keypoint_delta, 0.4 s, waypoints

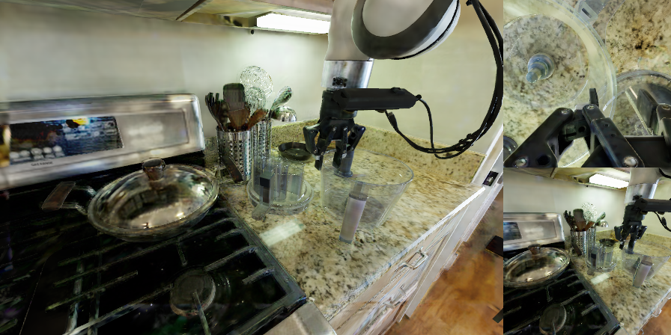R 180 214 435, -1 100 -1, -98 -2 -22, 44. Camera 365, 0 46 89, 100 0 0

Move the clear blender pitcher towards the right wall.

R501533501506498503498500501
